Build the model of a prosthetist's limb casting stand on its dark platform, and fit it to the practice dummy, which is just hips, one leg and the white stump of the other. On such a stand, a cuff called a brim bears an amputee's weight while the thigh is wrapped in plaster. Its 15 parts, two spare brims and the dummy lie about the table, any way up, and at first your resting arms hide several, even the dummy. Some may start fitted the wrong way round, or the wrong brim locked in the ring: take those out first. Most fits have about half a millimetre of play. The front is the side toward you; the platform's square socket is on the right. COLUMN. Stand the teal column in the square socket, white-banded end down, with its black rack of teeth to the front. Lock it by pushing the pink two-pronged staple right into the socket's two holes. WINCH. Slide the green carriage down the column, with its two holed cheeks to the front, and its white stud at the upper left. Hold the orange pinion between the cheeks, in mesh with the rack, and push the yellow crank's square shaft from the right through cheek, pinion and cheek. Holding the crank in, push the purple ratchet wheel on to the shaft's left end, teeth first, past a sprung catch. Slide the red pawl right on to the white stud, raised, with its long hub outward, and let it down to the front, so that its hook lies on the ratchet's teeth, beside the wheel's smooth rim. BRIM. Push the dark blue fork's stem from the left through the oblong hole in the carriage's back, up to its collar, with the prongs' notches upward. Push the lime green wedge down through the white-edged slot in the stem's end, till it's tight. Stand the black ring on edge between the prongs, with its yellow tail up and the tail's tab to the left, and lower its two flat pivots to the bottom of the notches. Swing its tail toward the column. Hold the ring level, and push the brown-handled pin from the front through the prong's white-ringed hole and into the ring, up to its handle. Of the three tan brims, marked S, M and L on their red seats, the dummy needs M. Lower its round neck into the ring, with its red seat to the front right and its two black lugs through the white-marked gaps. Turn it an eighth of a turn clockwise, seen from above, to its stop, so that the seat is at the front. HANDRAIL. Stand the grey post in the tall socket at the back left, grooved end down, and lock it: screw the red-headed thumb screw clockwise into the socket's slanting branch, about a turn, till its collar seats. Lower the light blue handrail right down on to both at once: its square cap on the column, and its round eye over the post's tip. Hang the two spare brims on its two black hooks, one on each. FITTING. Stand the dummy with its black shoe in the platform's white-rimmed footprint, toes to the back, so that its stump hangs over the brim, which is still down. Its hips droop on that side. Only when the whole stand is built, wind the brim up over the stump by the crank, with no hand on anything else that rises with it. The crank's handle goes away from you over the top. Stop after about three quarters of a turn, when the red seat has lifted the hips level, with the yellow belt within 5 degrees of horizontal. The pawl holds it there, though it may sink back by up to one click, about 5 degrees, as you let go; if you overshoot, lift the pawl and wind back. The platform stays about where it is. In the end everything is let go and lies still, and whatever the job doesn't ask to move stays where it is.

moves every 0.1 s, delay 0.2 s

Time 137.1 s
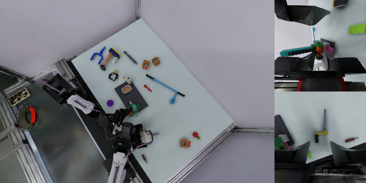C575 R508726242561578514523500403079 L491722277594534501467592481031

R501500498
hold
hold
hold
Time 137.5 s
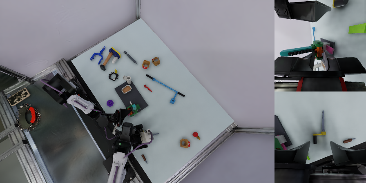C575 R509727241563577512524497403079 L491722277594534501467592481031

R505508503500499499500
R511516506500498497500
R515521507500498497500
R518519509501499497500
R517512512504499497500
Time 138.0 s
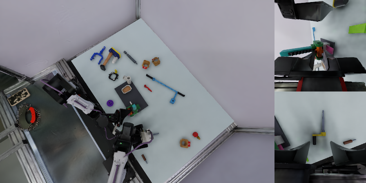C575 R510730240563577511525494403079 L491722277594534501467592481031

R514507513505499498500
R510505511505499499500
R507503510504499499500
R504502508503499500500
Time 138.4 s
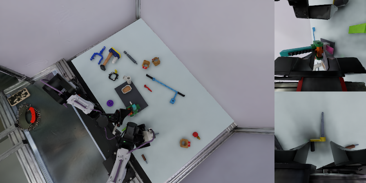C575 R514735241565575511525492403079 L491722277594534501467592481031

R502501507
R501500505
R501500504
R500500504
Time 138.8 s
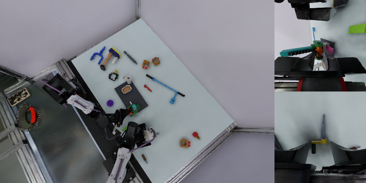C575 R515736242566575512526493404079 L491722277594534501467592481031

R500501504
R500501503
R500501503
R499500502
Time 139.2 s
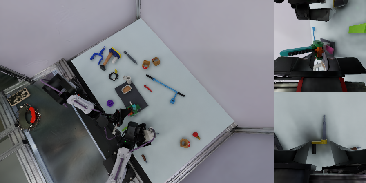C575 R516736242566574512525494403079 L491722277594534501467592481031

R498501502
R498501501
R498501501
hold
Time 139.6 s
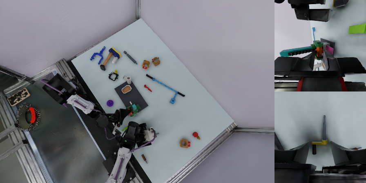C575 R516736243566574513525495403079 L491722277594534501467592481031

hold
R500500500500500500468
R500500500500500500468
R500500500500500500476
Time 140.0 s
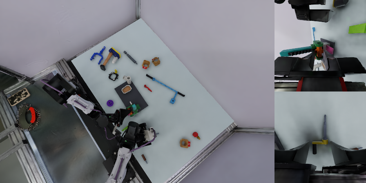C575 R516736243565575513525495403075 L491722277594534501467592481031

R500500500500500500488
R500500500500500500488
R500500500500500500488
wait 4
R498494494497500501490
R495488488494499502490
R490471492493492505490
R486454499494485507490
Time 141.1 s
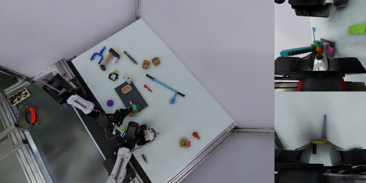C575 R515736242565575513525495403060 L491722277594534501467592481031

R483447514498470512490
R480451520500457516490
R485466512498451519490
R490475507497448519490
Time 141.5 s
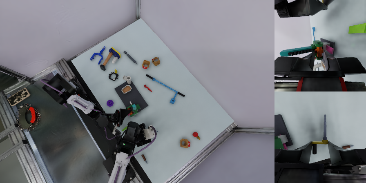C575 R513724245557579521540496408060 L491722277594534501467592481031

R499480504500448517490
R504481504504448515490
R507486502509447511490
R509488500513446508490
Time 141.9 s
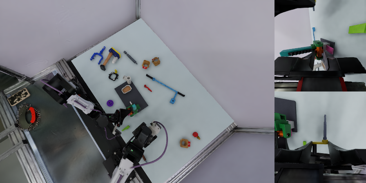C575 R514717245531588537571504430060 L491722277594534501467592481031

R506491499518446504490
R504492500522446500490
R495494504524447495490
R488495507525449492490
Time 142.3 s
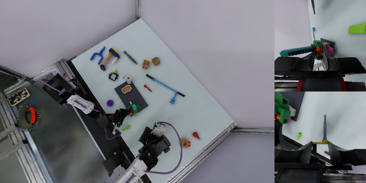C575 R520717241504587549592516463060 L491722277594534501467592481031

R477496512525450490490
R469499513523452490490
R461502512519457493490
R456504511515462496490
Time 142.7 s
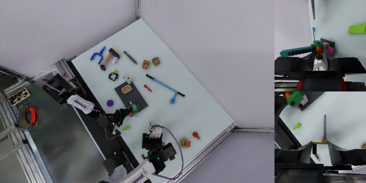C575 R520719240485578560599511509060 L491722277594534501467592481031

R459501514511471499490
R461499517508478501490
R467496519506487503490
R472494519506492504490
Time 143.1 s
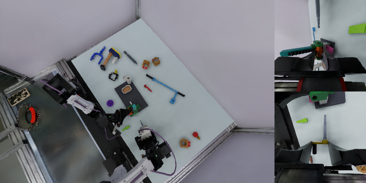C575 R512722241470575560590502543060 L491722277594534501467592481031

R481491516506497504490
R487491511505500505490
R490491508505501506490
R489492506504501506490
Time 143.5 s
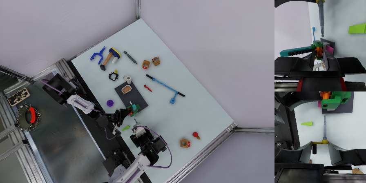C575 R506723245465574557585500552060 L491722277594534501467592481031

R489492506504500506490
R489492506504500506490
R490492505504500505490
R491494504503500504490
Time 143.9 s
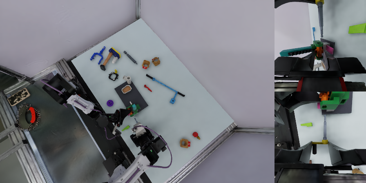C575 R506722246465573558586500551060 L491722277594534501467592481031

R494496501502500503490
R495499499
R497501498
R499502498
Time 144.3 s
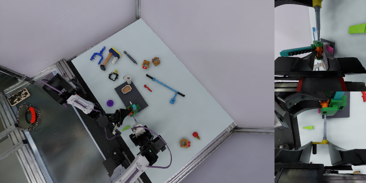C575 R504720247463570561586501551060 L491722277594534501467592481031

R500502498
R501502498
R501501499
hold
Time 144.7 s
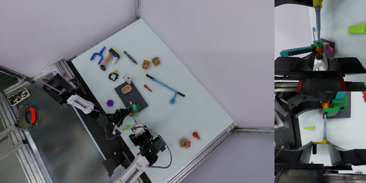C575 R503720247462569561586502551060 L491722277594534501467592481031

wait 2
R502501501
R502501502500499501490
R503501504
R504501505500499502490
R503498507
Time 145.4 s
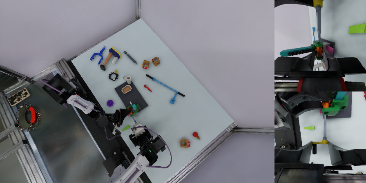C575 R503721247461570560586504551060 L491722277594534501467592481031

R503495509502498499490
R502493511503498498490
R502493512503499498490
R503493512503499498490
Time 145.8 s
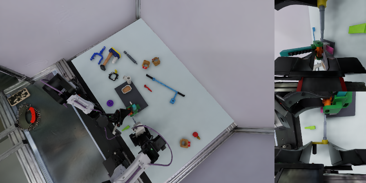C575 R502722247459570559585507552060 L491722277594534501467592481031

R504493513504500498490
R503493514504500498490
R502493516504500498490
R502493518504500497490
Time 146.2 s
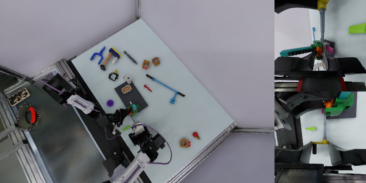C575 R501722248458570558585508553060 L491722277594534501467592481031

R502493520505499496490
R500500500500500500490
R500500500500500500490
hold
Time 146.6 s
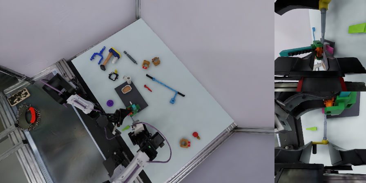C575 R500723248458572556586511551060 L491722277594534501467592481031

R499499501
hold
R501499499
R503499497
R504498497502499499490
R506497498
R507495500502499497490
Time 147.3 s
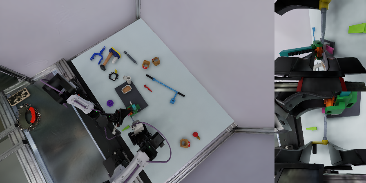C575 R500723247458572555585511551060 L491722277594534501467592481031

R508493502503499496490
R510492504503499495490
R512490505503499494490
R510490507503499494490
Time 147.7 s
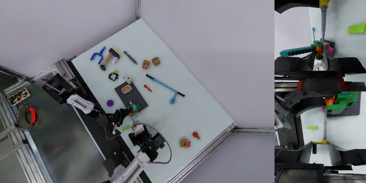C575 R501723246458572555585510552060 L491722277594534500467592481031

R509490509503499494490
R507492507503499495490
R507492506502500495490
R507493506502500495490
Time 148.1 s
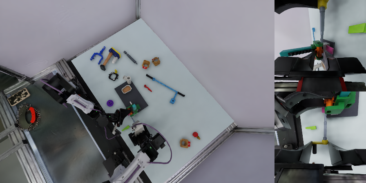C575 R501722247458572556585509552060 L491722277594534500466592480031

R507492506502500495490
R507493506502500495490
R508493505502500495490
R508493505502500496490
R507496504501501497490
R505499502
R502501500
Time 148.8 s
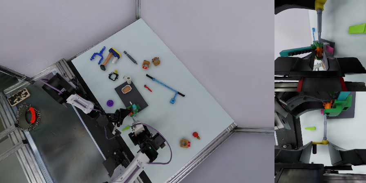C575 R502720248460571557585505553060 L491722277594534500466592480031

R501502499
R501501498
R500501499
hold
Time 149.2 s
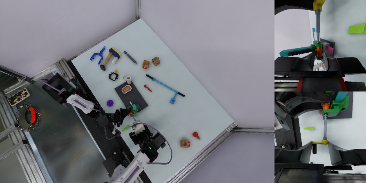C575 R503720249461572558585504552060 L491722277594534500466592480031

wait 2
R500501501499499500490
R501501502499498500490
R501500504
R501500506
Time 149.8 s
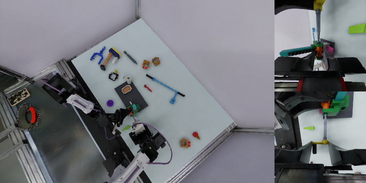C575 R503720249461572557585504552060 L491722277594534500466592480031

R499502505
R498503505499501501490
R499502505
R498502506500501501490
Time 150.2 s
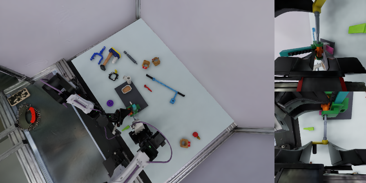C575 R503720250461573556584504554060 L491722277594534500466592480031

R498501507
R498501507
R498502507
R499502507
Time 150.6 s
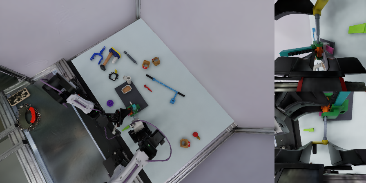C575 R502720251461573556584504553060 L491722277594534500466592480031

R498501509
R497501510
R496501511
R496501511
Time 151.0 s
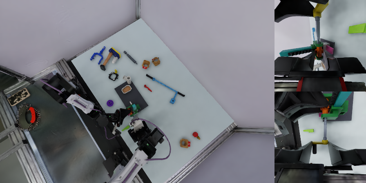C575 R502720252462574555585504553060 L491722277594534500466592480031

R496501510
R496501510
R495501510
R495501510
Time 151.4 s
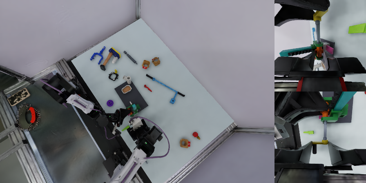C575 R500720254462574555585504553060 L491722277594534500466592480031

R496501509
R496502508
R496502506
R495502505502498502490
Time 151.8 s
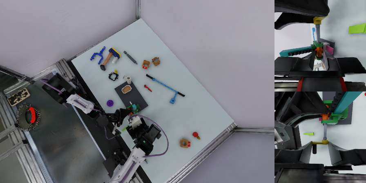C575 R499720256462574555585505553060 L491722277594534500466592480031

R496502504502498502490
R496502503502498502490
R496502503502498502490
R497502503502498502490
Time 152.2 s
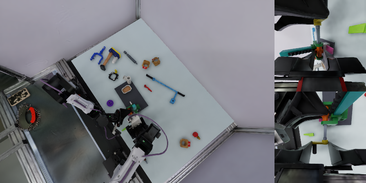C575 R499720257462574555585505553060 L491722277594534500466592480031

R496502503502498502490
R496502503502499502490
R497502503
R497502503
R497502502
R497501502
R498500501
hold
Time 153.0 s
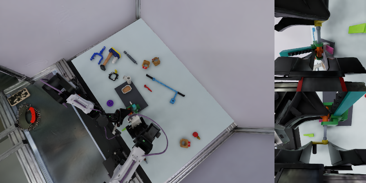C575 R498720257461573556584505553060 L491722277594534500466592480031

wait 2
R498499502502499501490
R498498505503499501490
R497497507504498501490
R498498506503499501490
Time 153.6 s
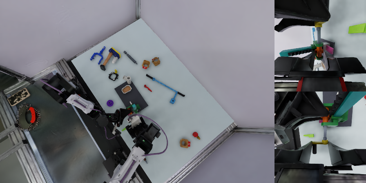C575 R498721258460573556584504554060 L491722277594534500466592480031

R498499506502500500490
R498499507
R497498509
R497498509
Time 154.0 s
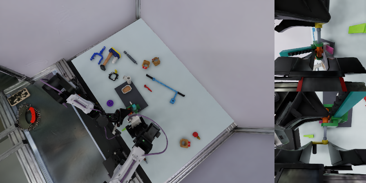C575 R498721258460572557584504554060 L491722277594534500466592480031

R497498510
R497498510
R497498510
R497498510
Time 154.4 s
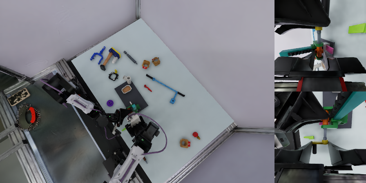C575 R497721260460572557584505553060 L491722277594534500466592480031

R497498510
R497498511
R497498512
R497498512
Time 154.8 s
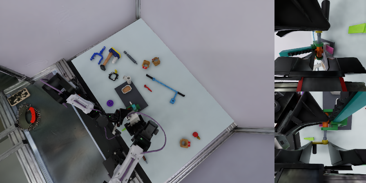C575 R496721261460572557584505553060 L491722277594534500466592480031

R496497512
R497497512
R497497512
R497497511
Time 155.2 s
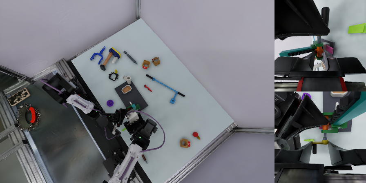C575 R495721263459571557584505553060 L490722277594535500466592480031

R497497511
R497497510
R497497509
R497498507500498499490
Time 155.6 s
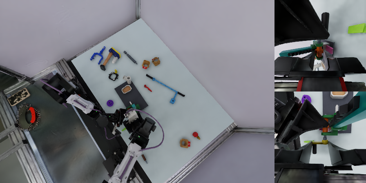C575 R494721265460571557585505553060 L490722277594535500466592480031

R497498506
R497498505
R500500500500500500490
hold
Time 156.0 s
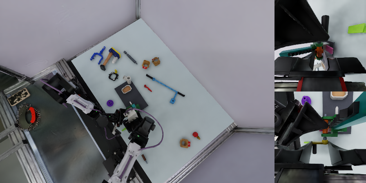C575 R493721266460571558585505553060 L490722277594535500466592480031

hold
hold
L500500500500500499514
L500500500500500499512
L500500500500500499510
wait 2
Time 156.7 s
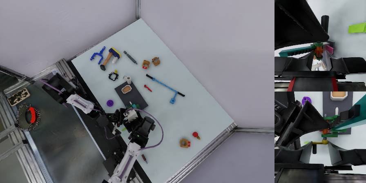C575 R493721266459571558584505553060 L491722277594535501466592480043

hold
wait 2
L487499500501500501500
L474498501502499502500
L456496497506504506500
